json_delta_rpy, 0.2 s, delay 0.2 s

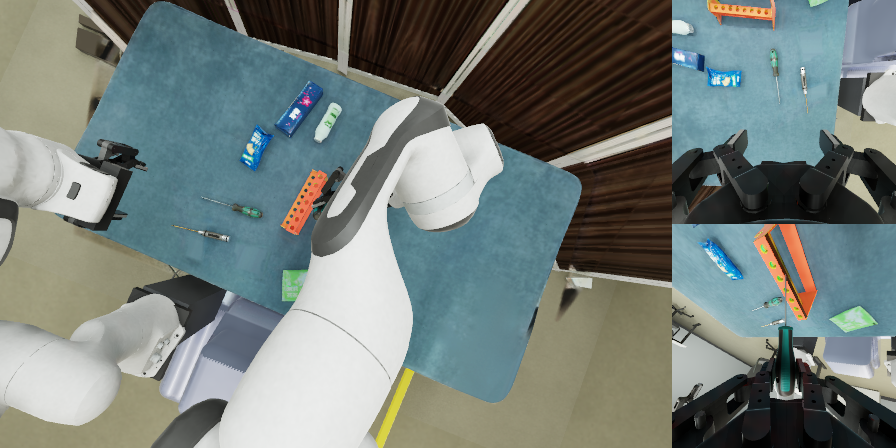R 448 -81 250, -50 62 -61, -54 -77 -34, 24. L 337 253 324, 3 1 -100, -100 1 -3, 85. Camera 399 -120 888, 5 1 -100, 39 -92 1

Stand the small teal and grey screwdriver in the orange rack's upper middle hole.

{"right": {"position": {"x": 1.0, "y": 7.2, "z": 2.5}, "rotation": {"roll": 0.8, "pitch": 6.2, "yaw": -5.4}, "grip": 0.00}}
